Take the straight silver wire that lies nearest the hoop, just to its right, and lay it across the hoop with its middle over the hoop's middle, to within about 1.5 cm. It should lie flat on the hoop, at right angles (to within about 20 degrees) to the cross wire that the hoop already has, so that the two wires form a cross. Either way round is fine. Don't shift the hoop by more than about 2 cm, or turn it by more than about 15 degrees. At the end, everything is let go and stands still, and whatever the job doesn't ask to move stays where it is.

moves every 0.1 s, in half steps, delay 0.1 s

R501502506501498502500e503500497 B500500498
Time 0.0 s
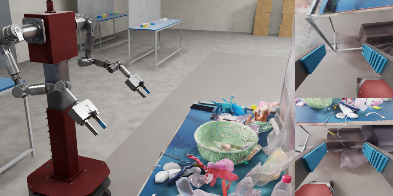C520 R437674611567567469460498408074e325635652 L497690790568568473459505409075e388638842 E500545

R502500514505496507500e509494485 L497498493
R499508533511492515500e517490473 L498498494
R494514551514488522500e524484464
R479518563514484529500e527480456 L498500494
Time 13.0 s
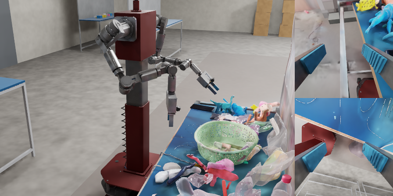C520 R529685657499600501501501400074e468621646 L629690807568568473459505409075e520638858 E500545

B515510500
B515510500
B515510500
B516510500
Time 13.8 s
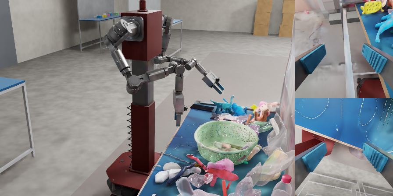C520 R539685658499600501501501400074e478621647 L639690808568568473459505409075e530638859 E500545

B516509500
B515510500
B515510500
B511507500
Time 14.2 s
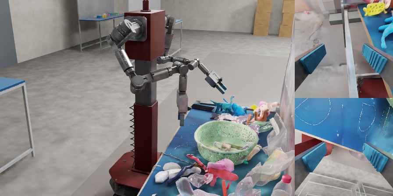C520 R544685659499600501501501400074e483621648 L644690808568568473459505409075e535638860 E500545

B507505500
hold
hold
hold
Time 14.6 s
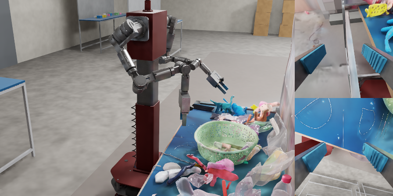C520 R546685659499600501501501400074e486621648 L647690809568568473459505409075e537638860 E500545

hold
R500512500500500500460
R500524500500500500460
R501526502500500500467
R501516502500500500479e503482477
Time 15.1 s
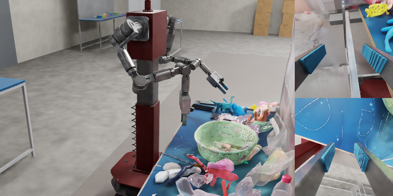C520 R547687658500600500500500400032e486621648 L647690809568568473459505409075e537638860 E500545

R500516500500500500492e503478471
R500524496
R502526499
R500526500
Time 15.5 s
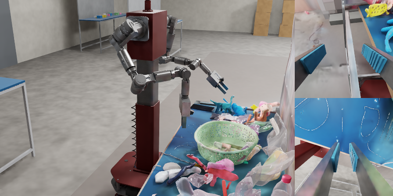C520 R547692658500600500500500400019e485619645 L647690809568568473459505409075e537638860 E500545

R500526500e505486487
R503524501e507482482
R499520498
R500518500
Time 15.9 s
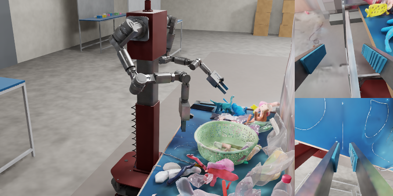C520 R547697659499600501500501400019e486618644 L647690809568568473459505409075e538638860 E500545

R500518500
R500516500e509488490
R500514500e510484487
R501512497
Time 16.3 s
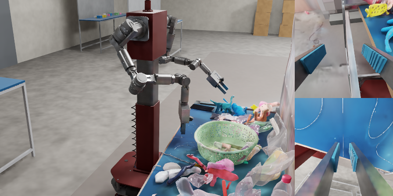C520 R547701659499600501500501400019e486617643 L647690809568568473459505409075e538638860 E500545

R500510500
R500510500
R500510500e509488492
R500508500e510486489
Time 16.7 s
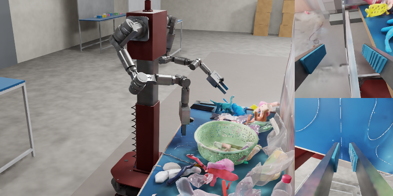C520 R547703659499600500500500400019e487616643 L647690809568568473459505409075e538638860 E500545

R499508498
R500508500
R500506500
R500504500e510488493
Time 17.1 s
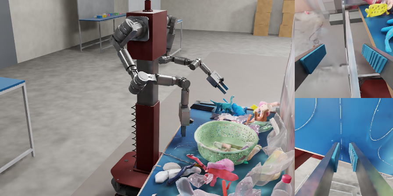C520 R547705658499600500500500400019e488615641 L647690809568568473459505409075e538638860 E500545

R501506502e511486491
R501506497
R500506500
R500506500
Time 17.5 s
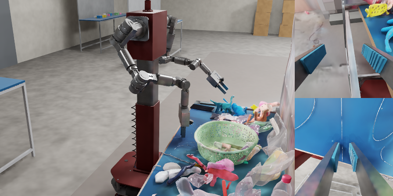C520 R547706659499600500500500400019e489613640 L647690809568568473459505409075e537638860 E500545

R500506500
R500506500e511490495
R500506500e512486493
R499506498
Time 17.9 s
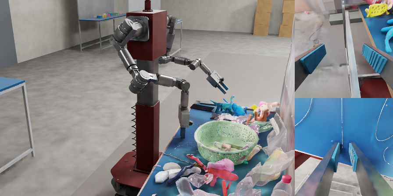C520 R547708659499600500500500400019e489613640 L647690809568568473459505409075e537638860 E500545

hold
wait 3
R500502500
R501506502
R501508502
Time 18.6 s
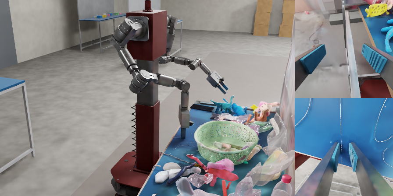C520 R547708659499600500500500400019e490612640 L647690809568568473459505409075e537638860 E500545

R500506500
R500506500e509490496
R501506502e511488495
hold
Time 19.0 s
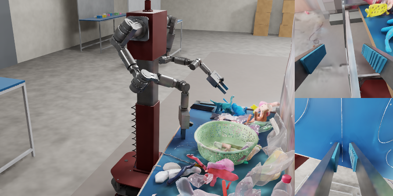C520 R547710659499600500500500400019e491611640 L647690809568568473459505409075e538638860 E500545

hold
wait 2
R500502500
R500504500
R500502500498500501482
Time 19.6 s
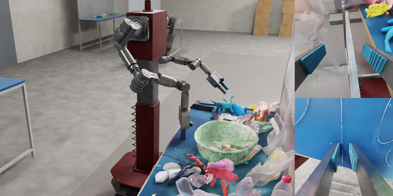C520 R547710659499600501500501400019e491611639 L647690809568568472458505409075e538638860 E500545

R501500497498500501482
R499500498
hold
hold
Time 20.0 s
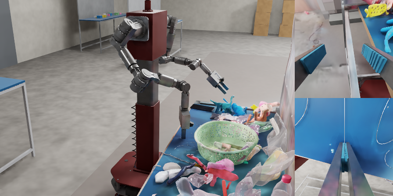C520 R548710659500600500500500400001e491611639 L647690808568568472458505409075e538638860 E500545

R500494500
R500488500
R500480500
R500474500e504480483
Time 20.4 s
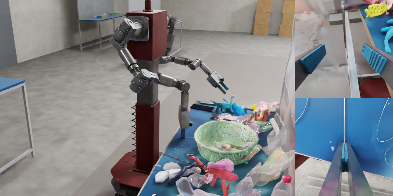C520 R546709659499600500500500400001e491610639 L647690808568568472458505409075e538638860 E500545

R502472499e504480483
R501482497
R500494500
hold
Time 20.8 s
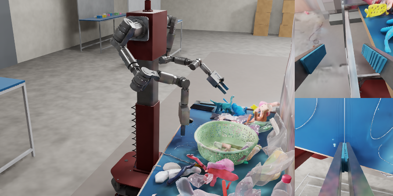C520 R546704659499600500500500400001e491608637 L647690808568568472458505409075e538638860 E500545

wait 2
R508500508
R516498517
R518496521500498500500
R516498521500492500500
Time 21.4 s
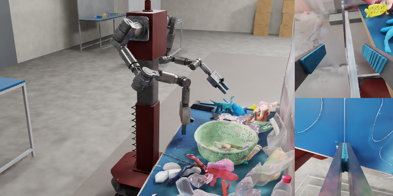C520 R548704661499600500500500400001e493608638 L647690808568568472458505409075e538638860 E500545

R517500523502488499500
R519498522502488499500
R519498522500488500500
R514500518500488500500
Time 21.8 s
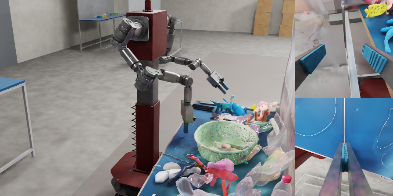C520 R552703665499600500508500400001e497608641 L647690808568568472458505409075e538638860 E500545

R514500518500488500500
R518500521500488500500
R519500522500488500500
R519500522500488500500
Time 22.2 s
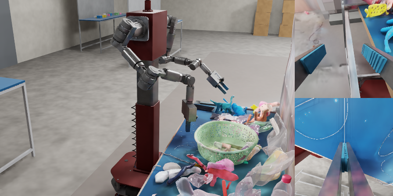C520 R555704669498600500517500401001e501608644 L647690808568568472458505409075e538638860 E500545

R519500522500488500500
R517500519500488500500
R515500520500488500500
R515500520500490500500
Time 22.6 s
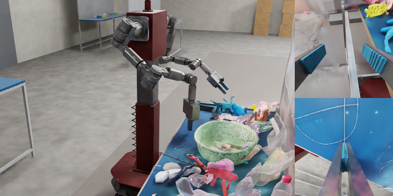C520 R559704674498600500526500403001e505607648 L647690808568568472458505409075e538638860 E500545

R515500520500490500500
R514500518500490500500
R513500514500492500500e519488509
R513500514500492500500e518486507
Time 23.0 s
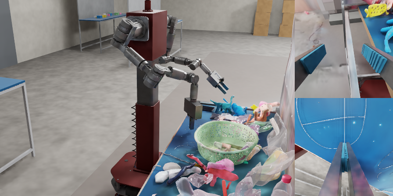C520 R562704677498600500533500405000e509607651 L647690808568568472458505409075e538638860 E500545

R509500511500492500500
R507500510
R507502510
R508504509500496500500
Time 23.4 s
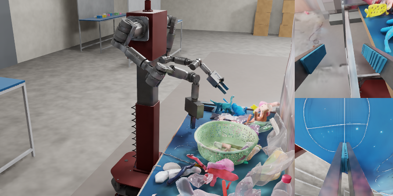C520 R564704680498600499536500407000e512605653 L647690808568568472458505409075e538638860 E500545

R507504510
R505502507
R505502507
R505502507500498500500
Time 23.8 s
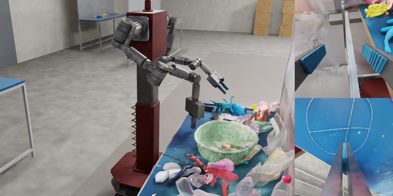C520 R565704681498600499538500407000e514604654 L647690808568568472458505409075e538638860 E500545

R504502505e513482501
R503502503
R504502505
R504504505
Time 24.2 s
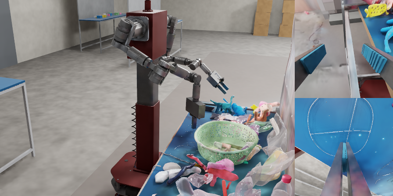C520 R566705682498600499539500408000e516602655 L647690808568568472458505409075e538638860 E500545

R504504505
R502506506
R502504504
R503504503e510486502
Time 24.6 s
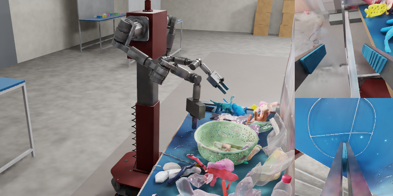C520 R567706683498600499538500408000e517601657 L647690808568568472458505409075e538638860 E500545

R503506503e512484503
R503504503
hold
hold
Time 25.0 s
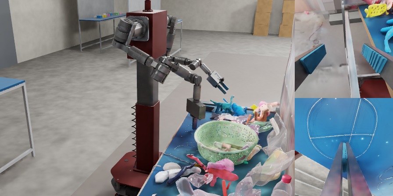C520 R567707683498600499538500408000e519600658 L647690808568568472458505409075e538638860 E500545

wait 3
R498500496500506500521
R495502493500512500521
R495500493500512500507
R495500493500512500500
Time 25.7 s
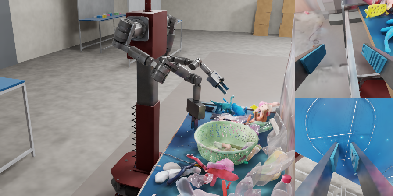C520 R567707683498600499533500406021e518600657 L647690808568568472458505409075e538638860 E500545

R495500493500512500500
R497500493500510500500e486516493
R497502493500508500500e485518496
R494502496500510500500
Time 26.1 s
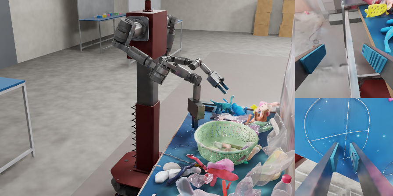C520 R567706682499600500526500403021e517601656 L647690808568568472458505409075e538638860 E500545

R496500495500510500500
R498500494500506500500
R498504496
R498506496e489516500
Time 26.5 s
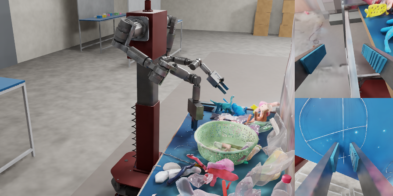C520 R566706680499600500520500402021e516602655 L647690808568568472458505409075e538638860 E500545

R497504497e487516501
R497504497
R499504498
R500506500
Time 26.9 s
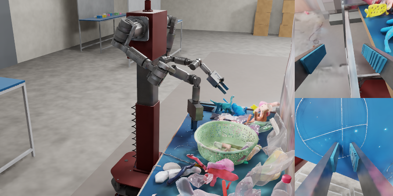C520 R566707680499600500520500402021e514604655 L647690808568568472458505409075e538638860 E500545

R500504500
hold
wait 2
R496504502
R493506505
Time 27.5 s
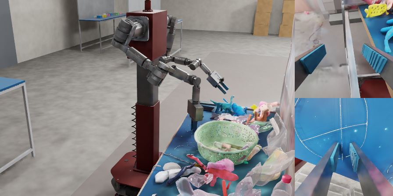C520 R566708680499600500520500402021e514604655 L647690808568568472458505409075e538638860 E500545

R493506505
R496506502
R498506501
R500504500500500500479
